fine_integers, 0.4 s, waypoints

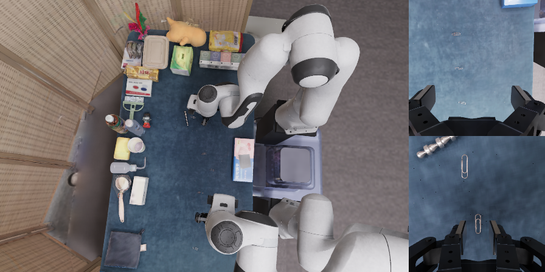R 416 -199 37, 0 -1 -100, -18 -98 1, 27. L 338 245 326, 3 2 -100, -100 3 -3, 85. Camera 394 123 1225, 2 -18 -98, -99 -11 0
41583,-19936,3733,31222,-2862,-13,2674,33845,24491,32642,-21613,22352,-66,8497

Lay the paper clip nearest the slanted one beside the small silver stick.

41374,-20039,1586,31288,-2900,-123,2723,33842,24490,32638,-21613,22353,-64,8498
